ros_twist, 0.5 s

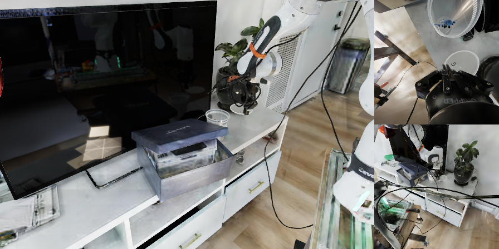R 460 -381 138, 2 0 -100, 71 -70 2, 7. Camera 179 699 707, 42 -75 -52, -86 -51 3

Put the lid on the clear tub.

twist: {linear: {x: 0.033, y: 0.084, z: 0.012}, angular: {x: 0.00, y: 0.00, z: 0.00}}
gripper: {position: 0.000}
